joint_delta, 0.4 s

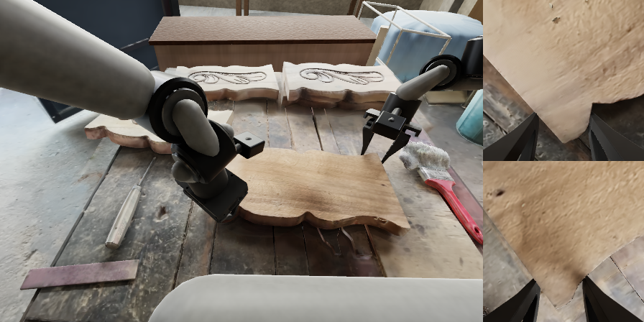R joints -85 50 -90 -70 16 -47 -77, 437 -229 36, -30 20 -93, 62 79 -2, 37. L joints -120 46 -119 -124 116 34 11, 301 92 38, 14 -16 -98, -67 -74 2, 41. Torso joints 479. Base. Camera 63 57 407, 69 1 -72, 2 -100 1

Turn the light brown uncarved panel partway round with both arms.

R423588422382543627544463 L507504539578313549305459 B500500500
